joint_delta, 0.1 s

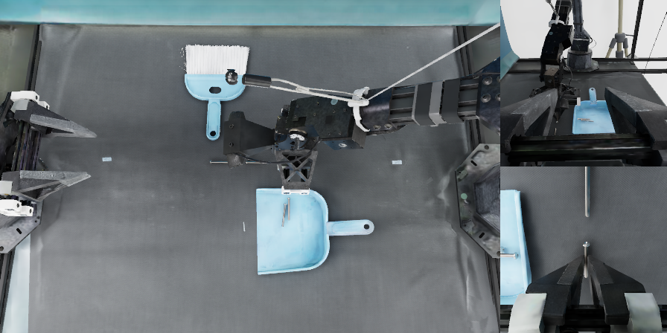R joints -11 23 18 2 51 -12, 76 -79 13, 0 -1 -100, 100 0 0, 2. L joints 1 -63 75 6 -12 -7, -1 206 287, 0 -100 2, -100 0 1, 48. Camera -171 -11 815, 28 1 -96, 1 -100 -1

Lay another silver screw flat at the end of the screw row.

R498496503498499499498 L500500500500500500501
